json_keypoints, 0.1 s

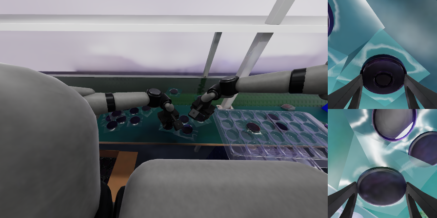R 455 -139 71, 0 0 -100, 71 71 0, 62. L 432 42 30, 0 0 -100, -51 86 0, 53. Base. Camera 62 62 527, 70 1 -71, 1 -100 0
{"right": {"points": [454.8, -138.5, 191.2, 425.8, -167.6, 71.2, 483.9, -109.5, 71.2]}, "left": {"points": [432.6, 41.9, 150.3, 413.8, 73.5, 30.4, 451.0, 10.2, 30.3]}, "base": [0.0, 0.0, 0.000]}

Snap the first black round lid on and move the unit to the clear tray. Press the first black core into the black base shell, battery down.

{"right": {"points": [454.9, -138.3, 191.2, 428.5, -165.0, 71.2, 481.2, -112.2, 71.1]}, "left": {"points": [431.2, 40.6, 145.4, 414.5, 67.8, 25.3, 446.8, 12.2, 25.4]}}
